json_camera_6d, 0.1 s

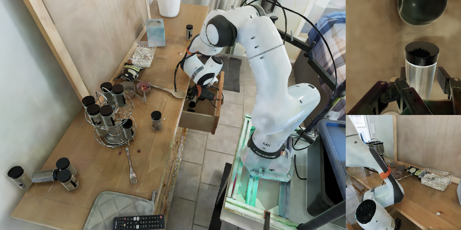R 127 -93 1384, -29 57 77, -94 -31 -12, 48. Camera 1074, 0 -64 -77
{"arm": {"position": [0.127, -0.093, 1.384], "rotation": [-0.171, 0.764, -0.622, -0.943, -0.310, -0.122], "gripper": 0.048}}

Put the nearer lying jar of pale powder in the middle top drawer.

{"arm": {"position": [0.131, -0.094, 1.384], "rotation": [-0.169, 0.774, -0.611, -0.950, -0.292, -0.107], "gripper": 0.059}}
